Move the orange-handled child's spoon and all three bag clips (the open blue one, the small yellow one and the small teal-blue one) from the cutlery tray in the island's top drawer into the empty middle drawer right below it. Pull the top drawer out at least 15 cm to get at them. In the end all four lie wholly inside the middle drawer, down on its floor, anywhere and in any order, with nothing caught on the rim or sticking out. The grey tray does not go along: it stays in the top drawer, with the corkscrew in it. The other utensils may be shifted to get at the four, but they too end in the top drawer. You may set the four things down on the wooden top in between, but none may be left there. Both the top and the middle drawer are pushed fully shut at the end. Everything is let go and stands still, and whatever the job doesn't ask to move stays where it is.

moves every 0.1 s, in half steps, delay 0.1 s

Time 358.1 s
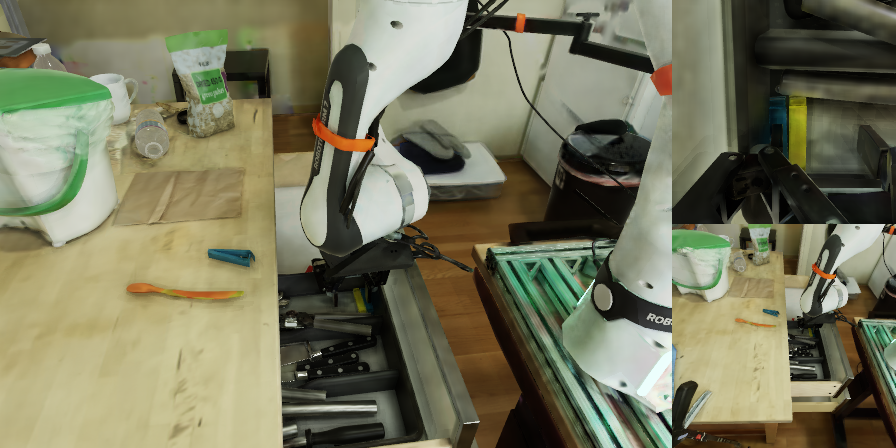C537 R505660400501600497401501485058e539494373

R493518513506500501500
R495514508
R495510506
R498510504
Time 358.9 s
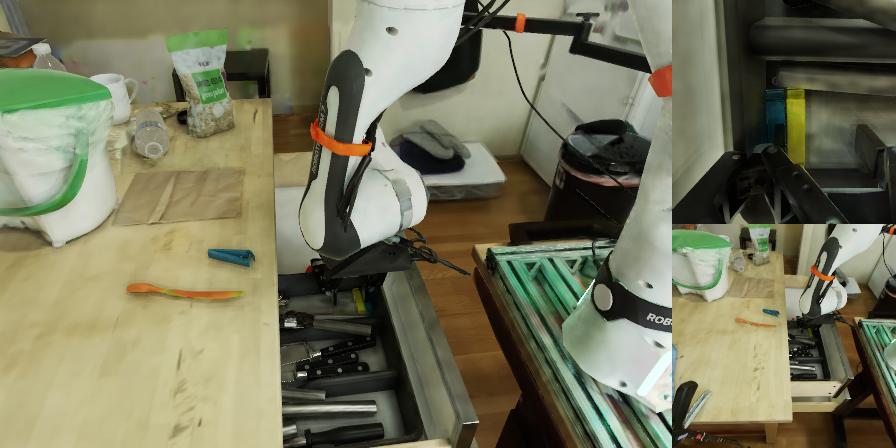C537 R504661402499600500401499486050e538495374

R500512502499498514470
R500500500500500500500
R500500500500500500509
R502500498500500498519
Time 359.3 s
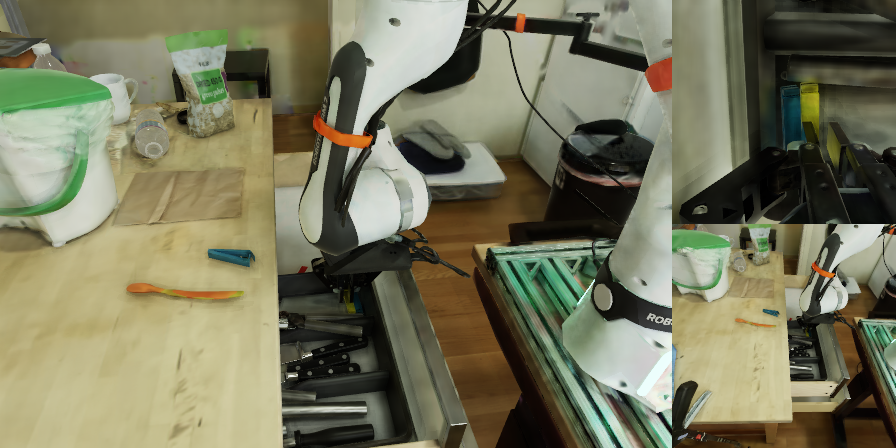C537 R502660403495600501401495487015e540495378

R501500494498498498520
R503500494498498498511
R504500496
R504500496
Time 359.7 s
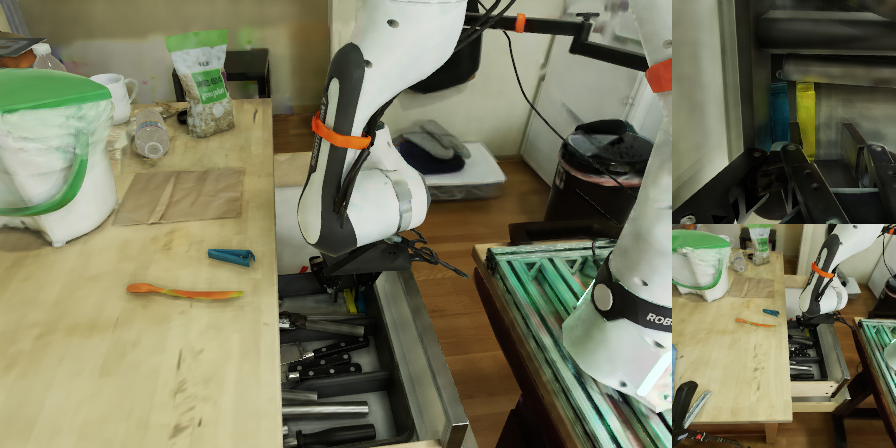C537 R502660403495600501401495487035e539495377

R504500496
R499490494
R495480490499500494500
R491478485497498490531
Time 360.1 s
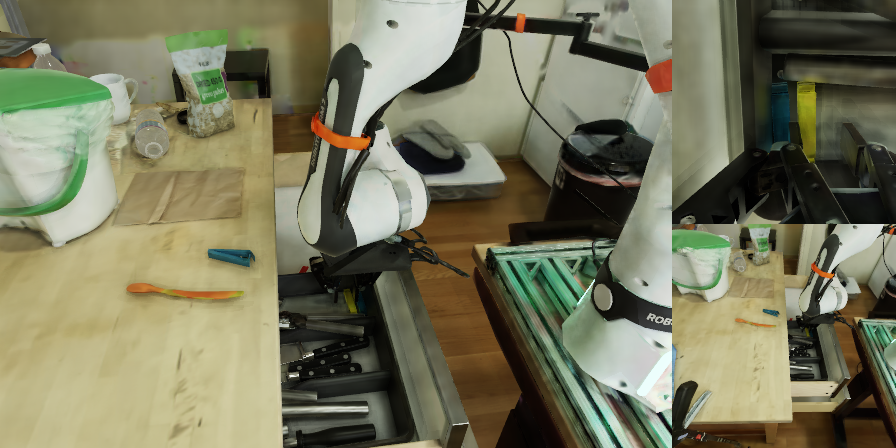C537 R502660403495600501401495486035e539495377

R488478481497498488531
R487480483497500492528
R491484487499500494519
R501486494498502496509
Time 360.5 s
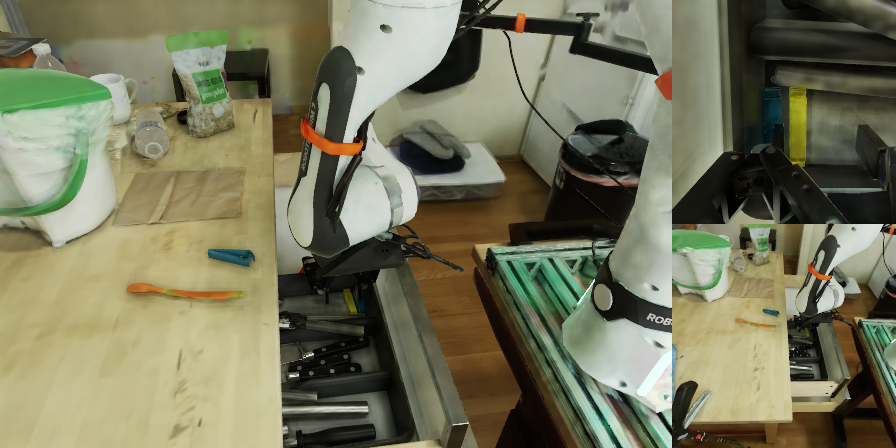C537 R500659401500600500401500483061e537494368

R504488498
R504488500
R502488498
R500488496
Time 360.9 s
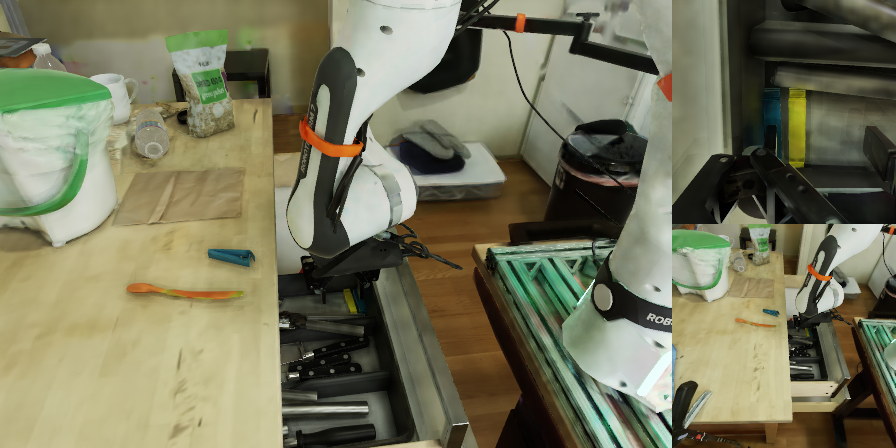C537 R501658401502600500401502483066e537494367

R500490496
R502494496
R504496496
R508500497
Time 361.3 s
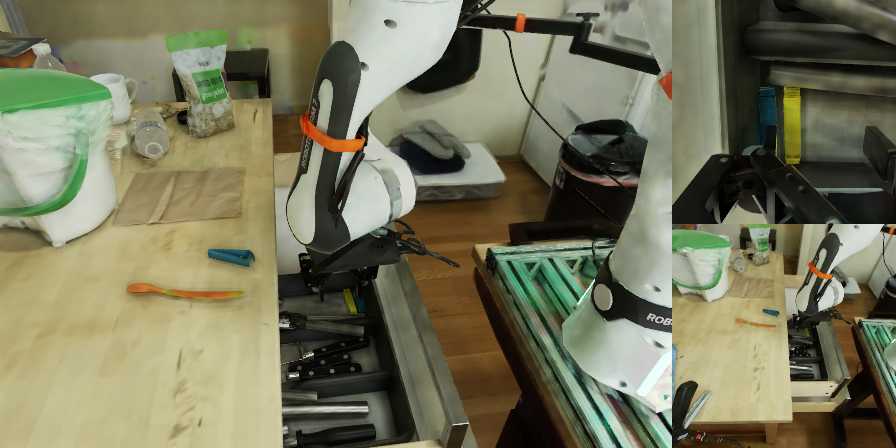C537 R500657401502600499401501484066e537493367

R508500499
R504500498
hold
hold
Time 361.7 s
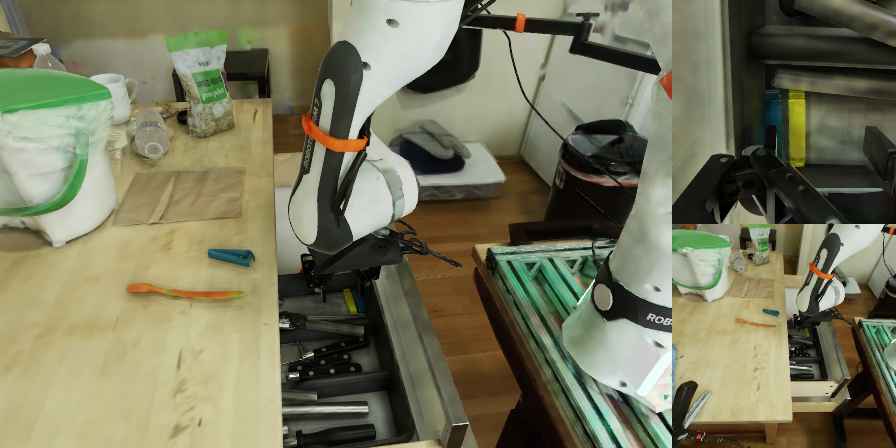C537 R501657400502600499401502485066e538493367

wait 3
R500510504502498502500
R501520506
R501528506
R501534508
R501536510
R499536510
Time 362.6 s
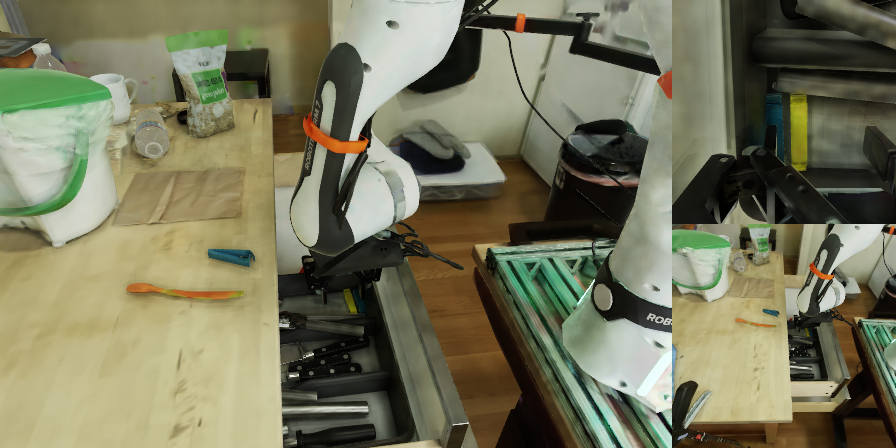C537 R501658400502600499401502485066e538493368

R497532510
R497528510
R495524512
R493522511
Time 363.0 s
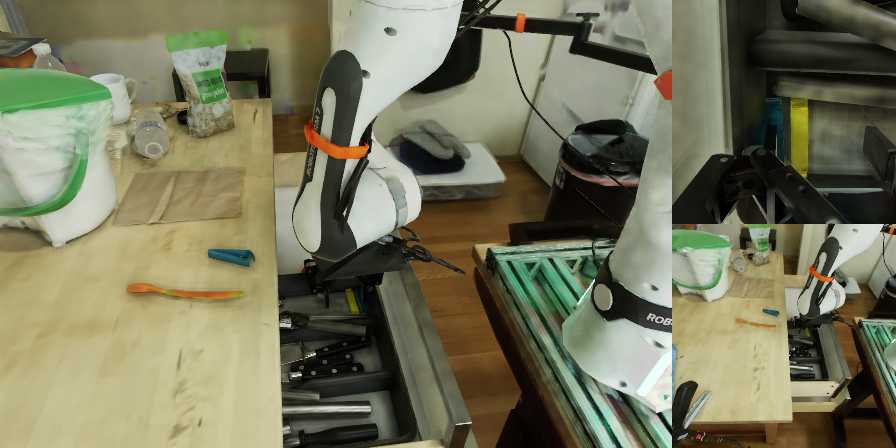C537 R502660400502600499401502485066e537495369

R491520511
R491520511
R491518509
R493514507
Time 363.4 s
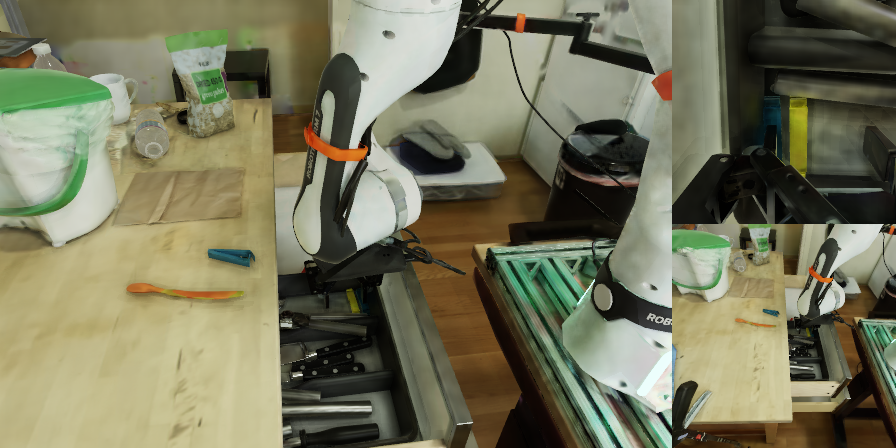C537 R502661400502600500401502484066e536495370

R493508505
R496506504
R496506504
R496506504
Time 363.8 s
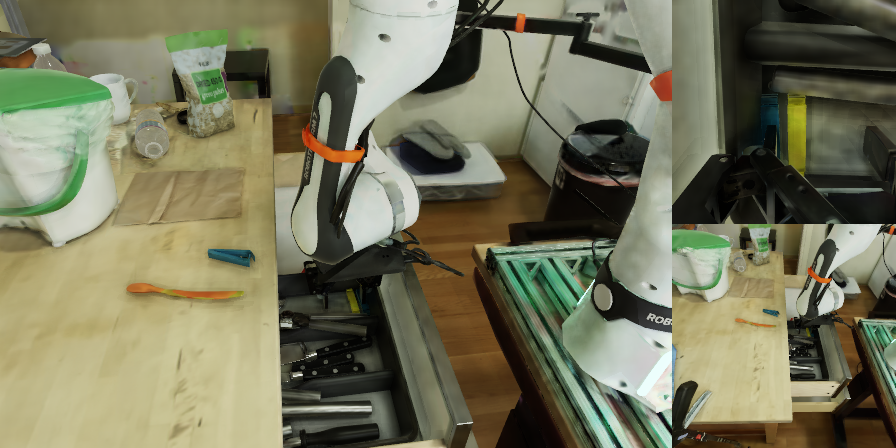C537 R502662401501600500401501484066e536496371

R498504504502500504491
R498502504501500506491
R500500502499500506485
R504504502499500506491
R510502503499500506484
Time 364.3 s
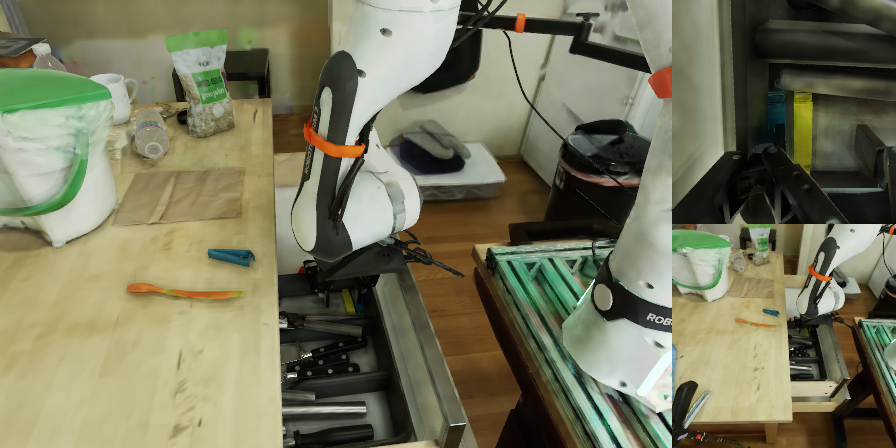C537 R501661401498600500401498484051e537496373

R512504503499498506491
R520506502500498504485
R522508498500500502492
R524508498500500502485
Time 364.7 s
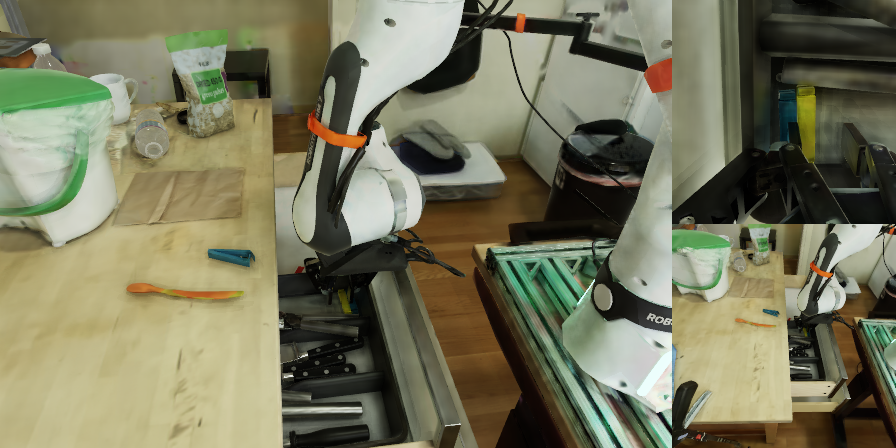C537 R499660402493600499402493484033e539495378

R525508494498500502491
R527510494498498502484
R525512494498498500491
R525512492500500498494
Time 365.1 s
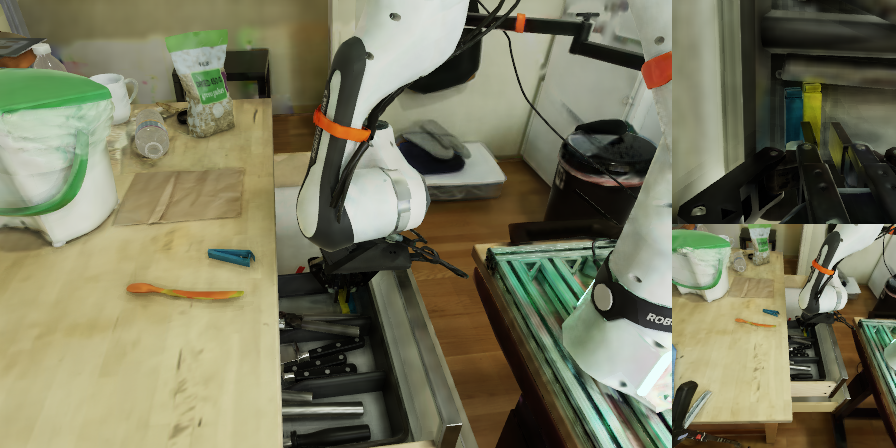C537 R500659403490600499402490484014e542495382

R523510492
R521488492
R521466492
R521462492501500488500
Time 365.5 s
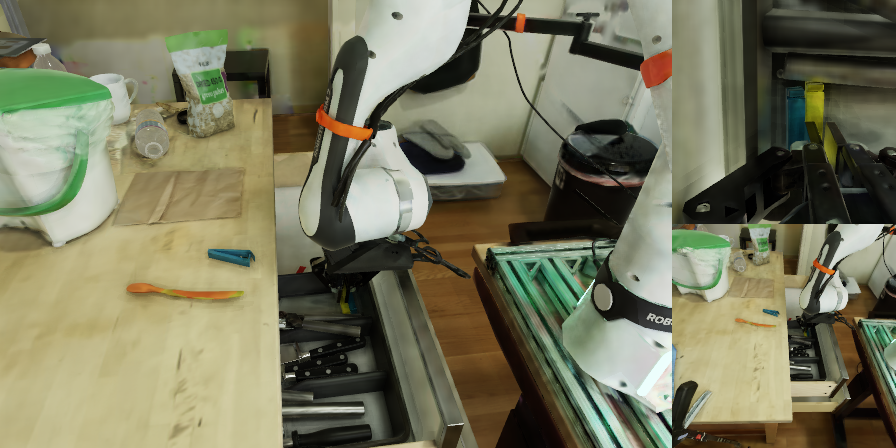C537 R500659403490599499402490484011e542495383

R521458490502500480500
R514464483500500476534
R500474478500502476534
R492484479500502480531
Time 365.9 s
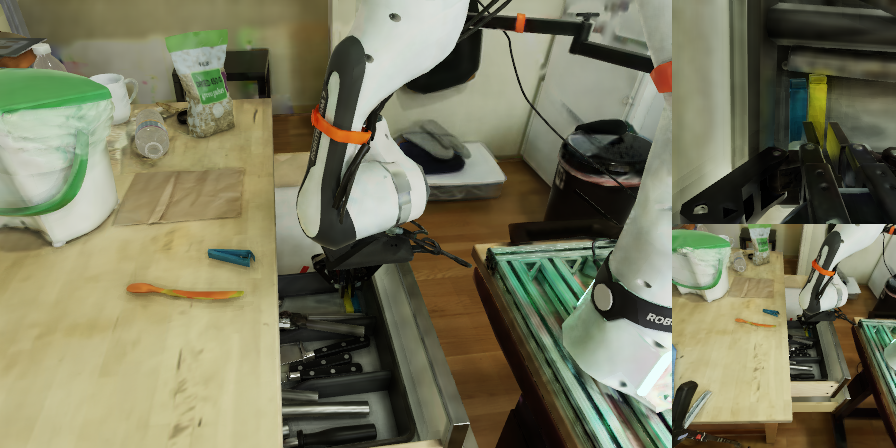C537 R502657403498600501402498482019e539493373

R497488486499504484522
R503492494499504490513
R508494499499504492500
R508496499499504494500
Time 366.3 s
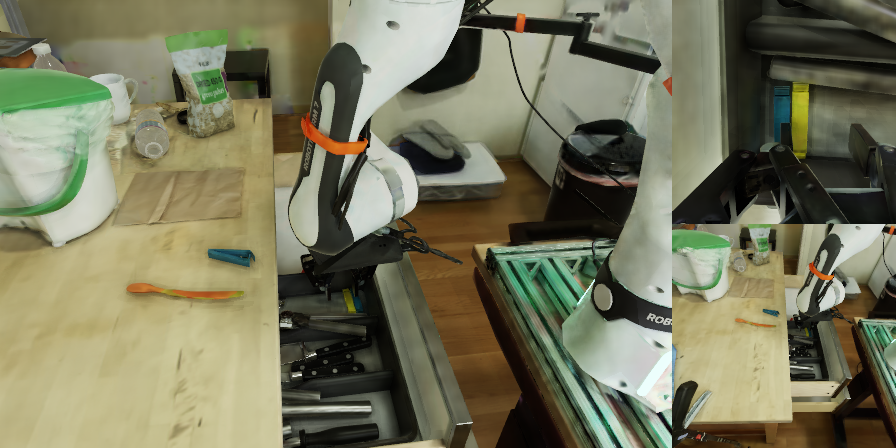C537 R501656402503600502402503482046e537493365

R509494495497504494500
R505494492497502494500
R503494492
R501494494
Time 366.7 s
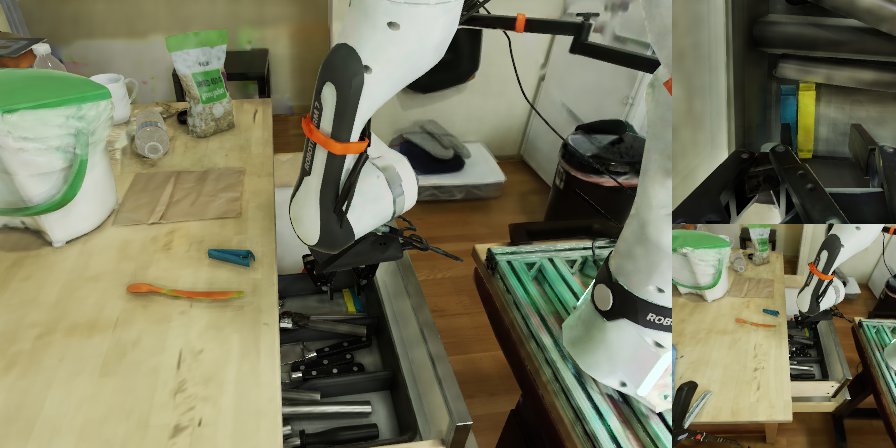C537 R502656402505600501402505483046e537493364

R501494494
R500494496
R500494498
R500494500
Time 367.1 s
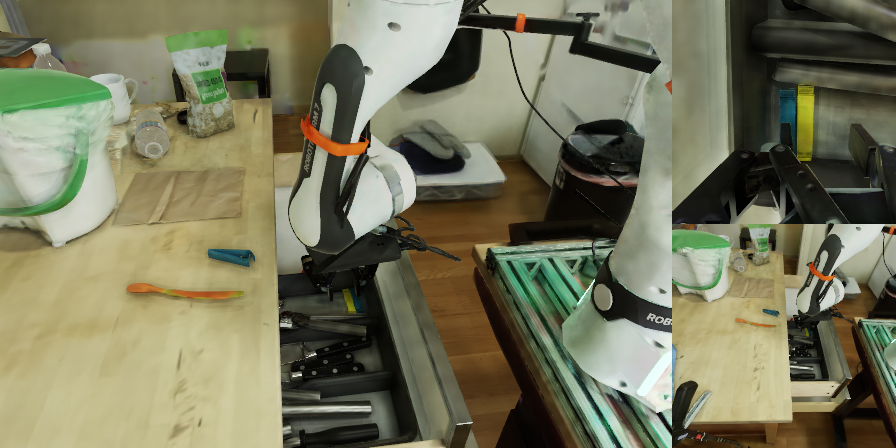C537 R502656401506600501402506483046e537493363

R500494500
R500496498
hold
hold
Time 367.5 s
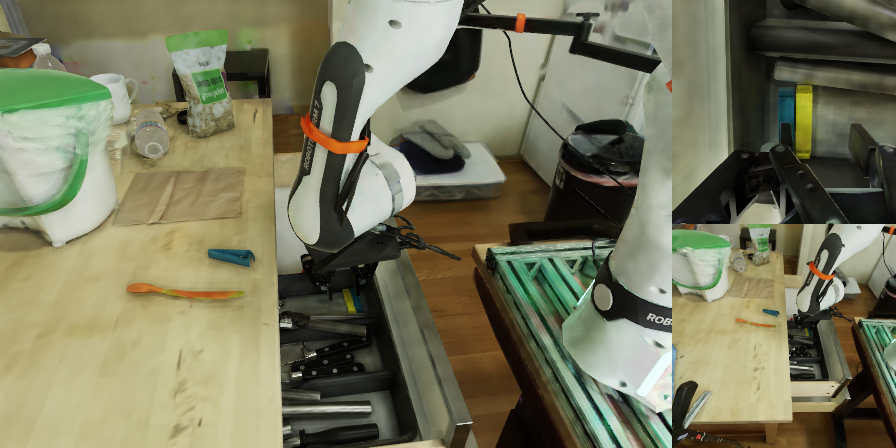C537 R501656401506600500402506483046e537492363

R504500498
R504500498
R504500498
R504500498
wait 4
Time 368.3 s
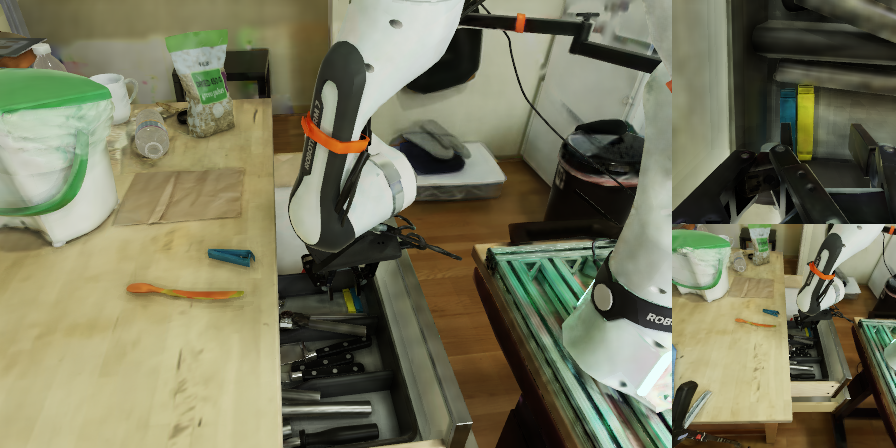C537 R502656401506600500402506483046e537492363

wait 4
R508506503
R516510503502500498500
R518518506
R513524507
R507524509
R501528510
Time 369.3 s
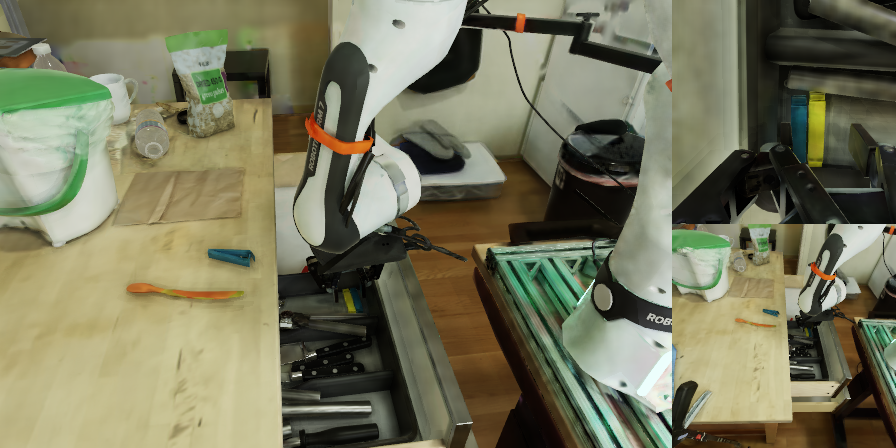C537 R504656400507600499402507484046e538492364

R499532512
R497530512
R495530512
R493530513504500504500
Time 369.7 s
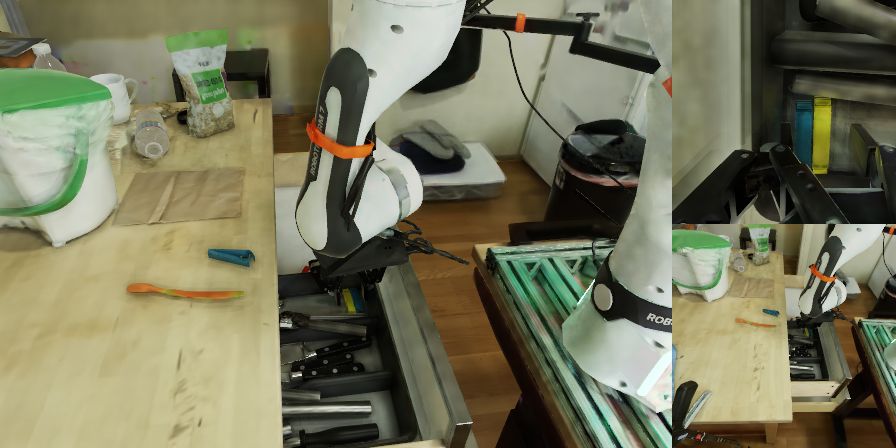C537 R505658400507600499402507484046e537493365

R491528513
R491528515503500506500
R493524515
R493522513
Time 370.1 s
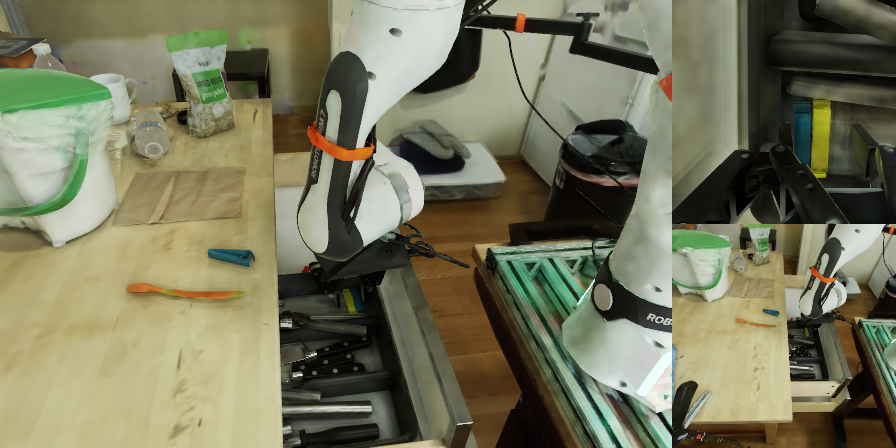C537 R505659400506600499402506483046e537494367

R493520511
R493520511
R493518509
R495516508
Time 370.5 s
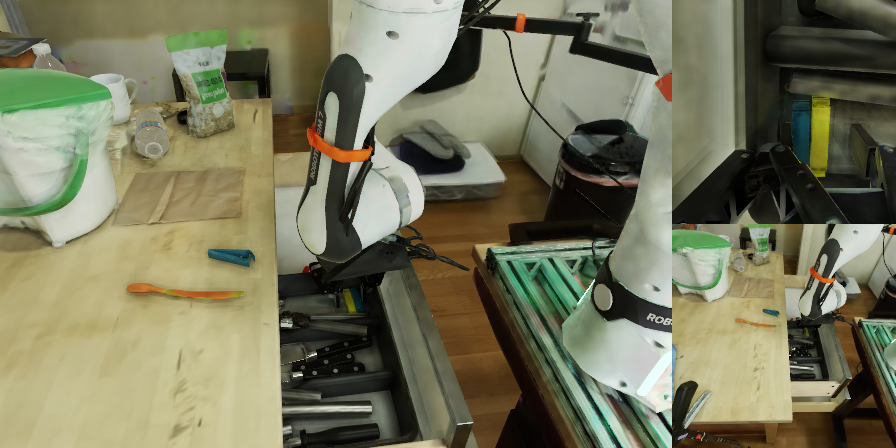C537 R505660401505600500402505483046e536495368

R497510506
R498504504
hold
hold
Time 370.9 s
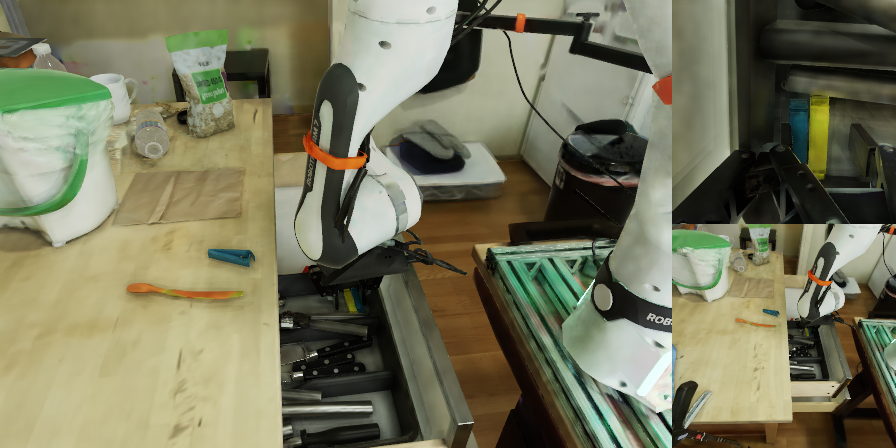C537 R504662401505600501402505483046e535497368

hold
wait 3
R500496498
R500494498
R500494498498500500460
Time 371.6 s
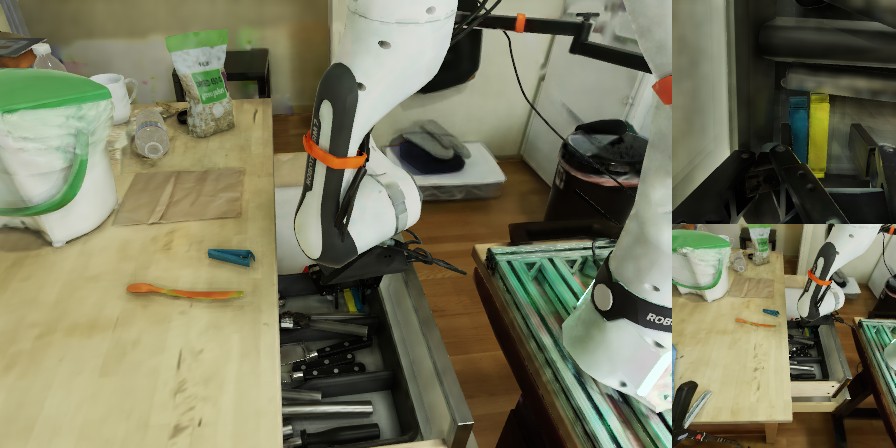C537 R504662402504600501401505484046e535497368

R500494498498500500460
R502494498498500500460
R506496497498500498467
R508496497498500498476
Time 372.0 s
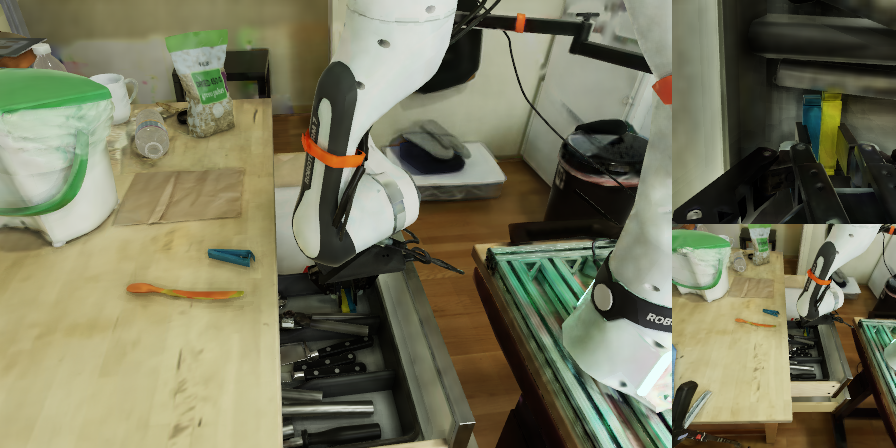C537 R503662402504600501401504483024e535497368

R508496497498500498476
R508496497498500498476
R508496497
R508496497
R508496497
R506496497
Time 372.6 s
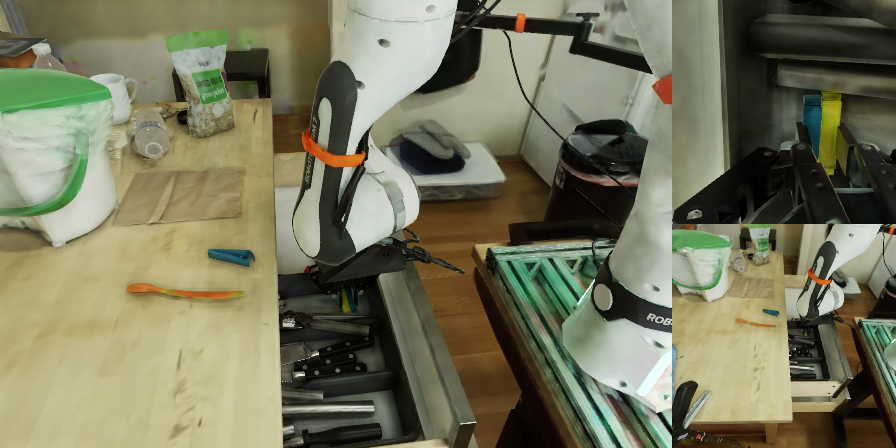C537 R503662402504600501401504484024e535496368

R502470496
R500446498
R494408501
R488376503
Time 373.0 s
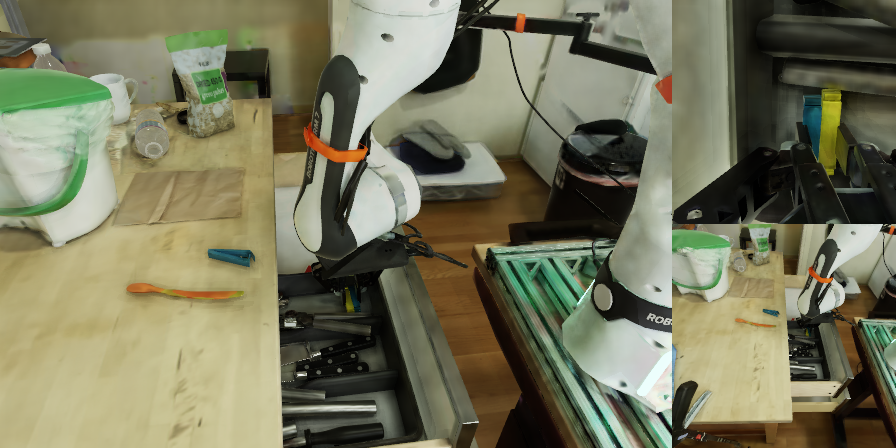C537 R505659403506600500402506483024e537494367

R487348509493504513490
R489332513482508524490
R501320528471510534490
R510310545466510539490
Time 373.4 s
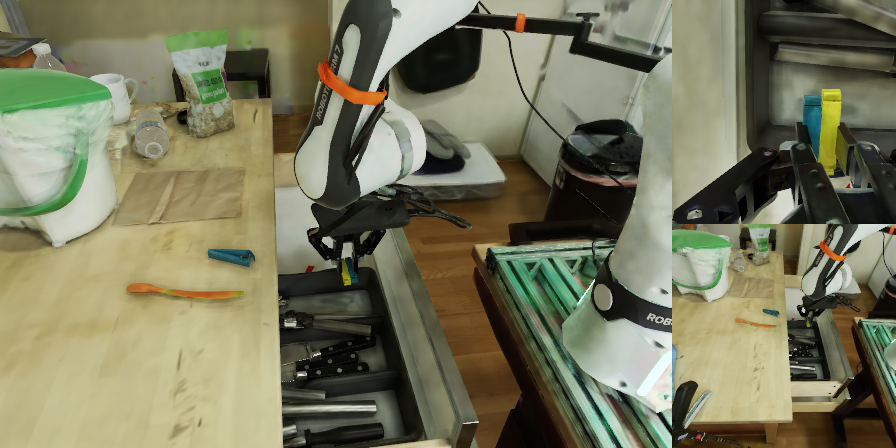C537 R503641405501600495401501484024e550482363

R548338571476508540490
R579370585490506541490
R613424588503506534490
R631464588509504529490
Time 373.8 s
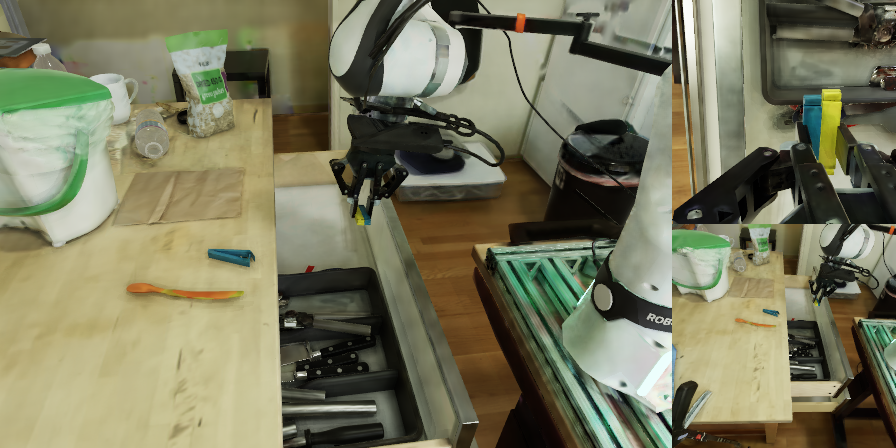C537 R509620415486598484402484489024e572472366

R634496590514504525490
R632512598518504526490
R601564585521504514490
R572612571520504500490
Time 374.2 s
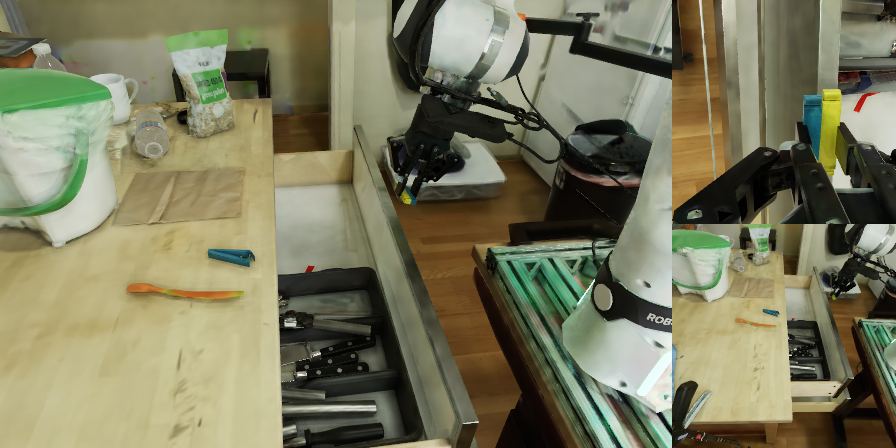C537 R532618428468594486406467490024e584470368

R542656552519502486490
R526686543518500476490
R516678544514498473490
R514660543512498475490
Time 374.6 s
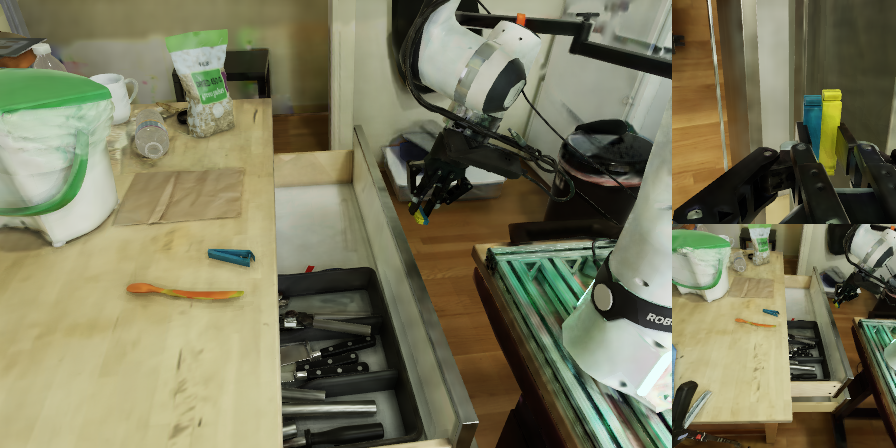C537 R537634430465593492407464491024e569476375

R514612543512498479490
R510568543509500487490
R506534541509502491490
R503514538509502495490
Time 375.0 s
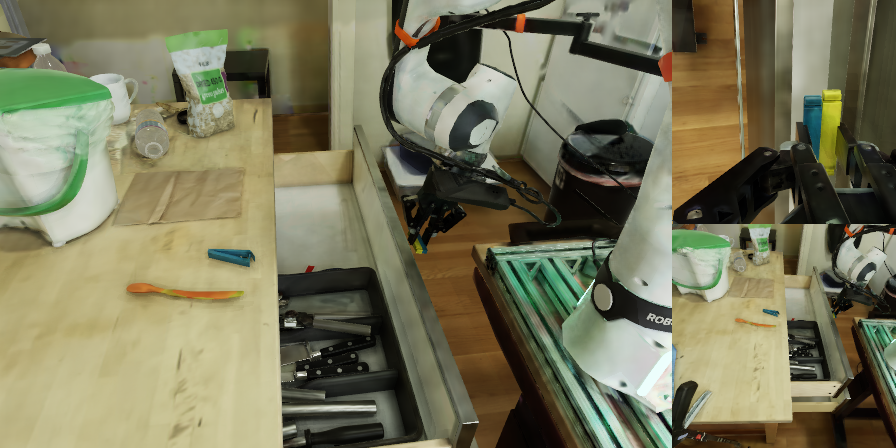C537 R539650431472596493405472488024e552487383

R501506532509502495490
R503506528509502495490
R504508522507502495490
R505510514504502496490
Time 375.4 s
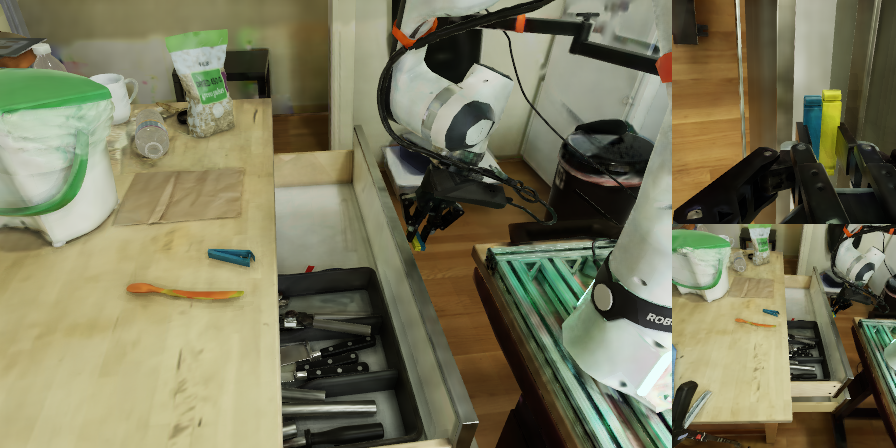C537 R539650434473596495405472488024e552488384

R505508507
R504506502
hold
hold
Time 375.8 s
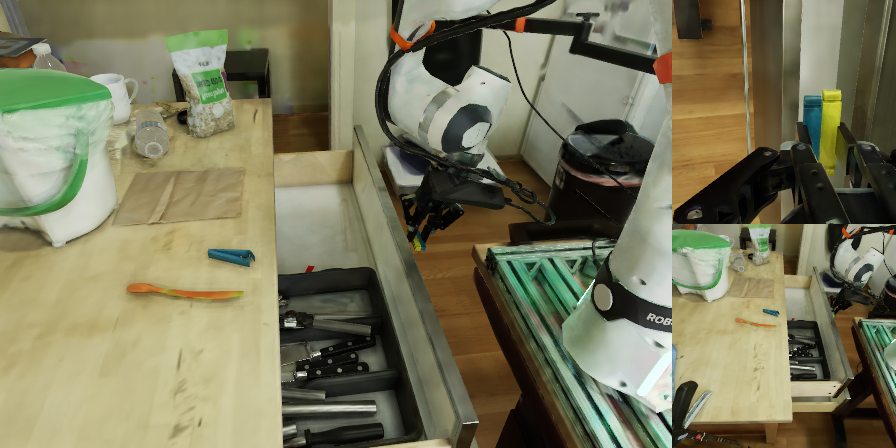C537 R539651436474597497404474489024e551489384

hold
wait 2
R480500496
R462504495500500504490
R441508491497500506490
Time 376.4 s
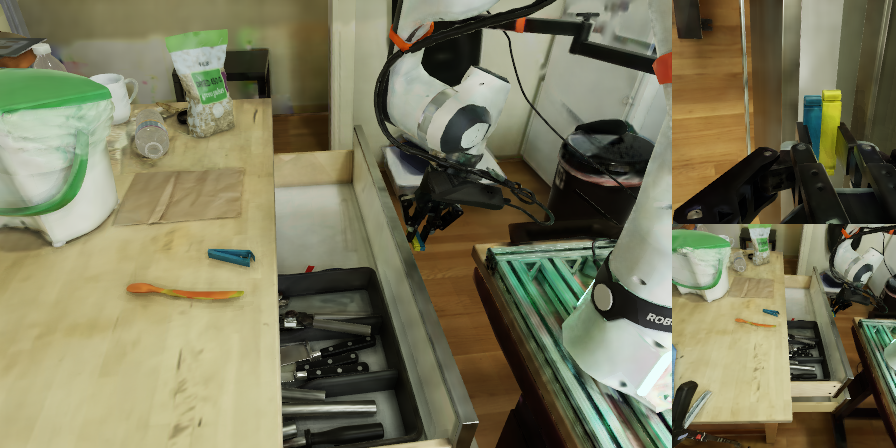C537 R538651436474597497404474489024e550489385

R429514490497500508490
R393522484491498511490
R363530482486498517490
R337528477484498523490
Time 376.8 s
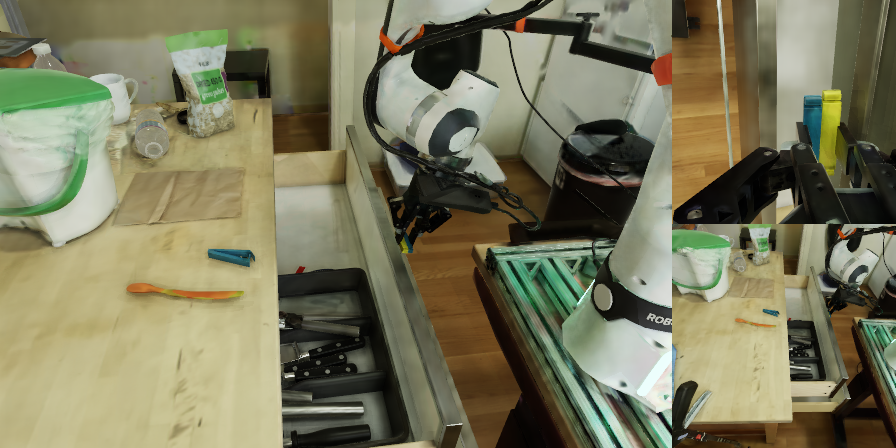C537 R533652435472596497405472488024e549490384

R322524474482498526490
R316516473481500528490
R320508474481500530490
R334506475481500528490
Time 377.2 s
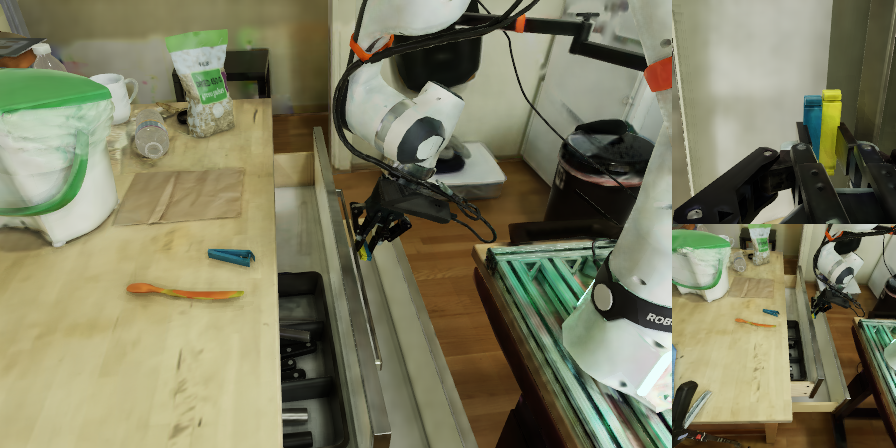C537 R508655432461591490409460489024e544495385

R347504478484502525490
R371506482486502517490
R391508484489502509490
R413508484492502503490
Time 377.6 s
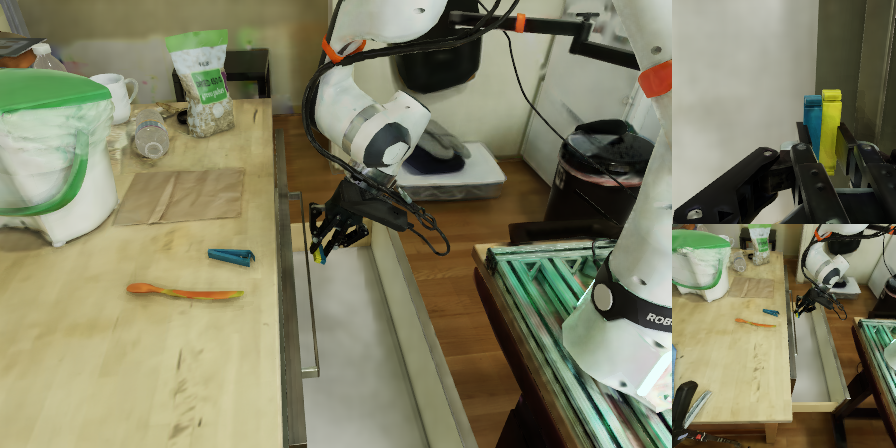C537 R487655430450585486415448490024e540499386

R431508486494502501490
R449508487
R463506491
R470506493
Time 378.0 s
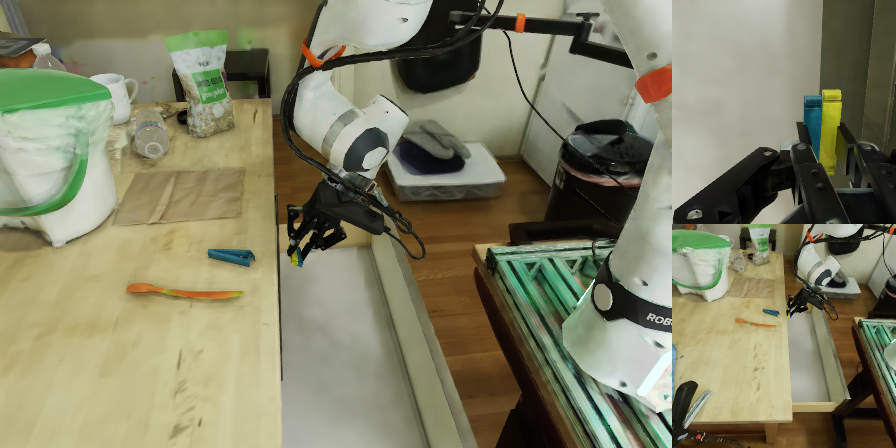C537 R476655428448584484416446491024e537502385

R474506494
R480506494
R488506495
R488504495
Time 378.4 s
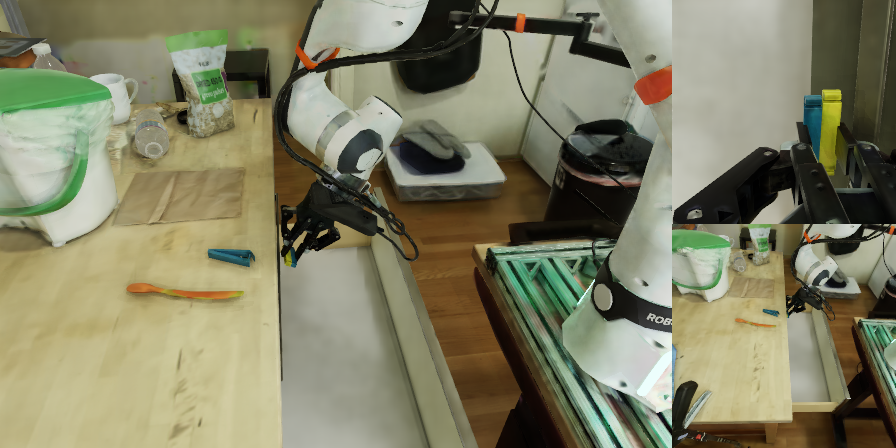C537 R474655428448584484416446491024e536503384

R489504493
R489504493
R489502493
R490500495
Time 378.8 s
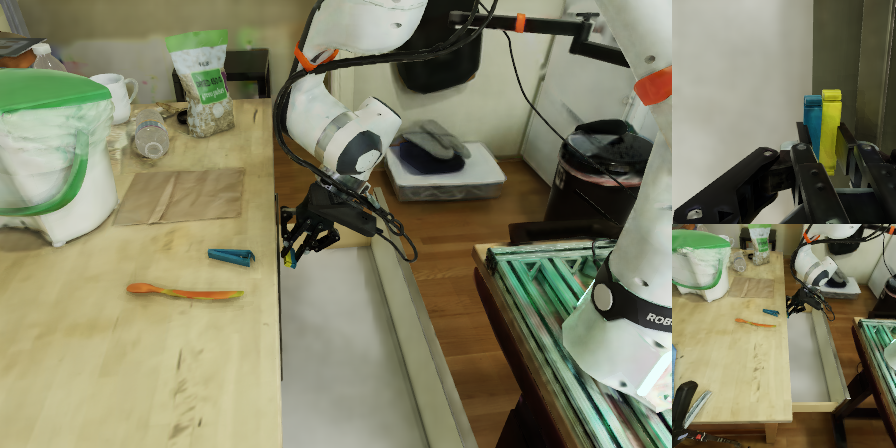C537 R474656428448584484416447493024e535504384

R490498497
R490496497
R490494497
R490494497
